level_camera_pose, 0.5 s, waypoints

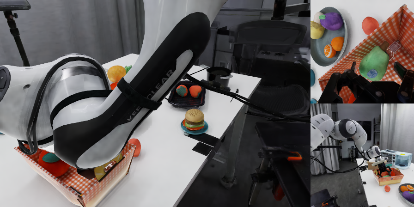R -169 398 435, 15 83 54, 32 48 -82, 88. Camera 458, -1 49 87, 100 3 0
R458599359515583554532548418088

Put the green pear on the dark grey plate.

R458602361512583554536547419088
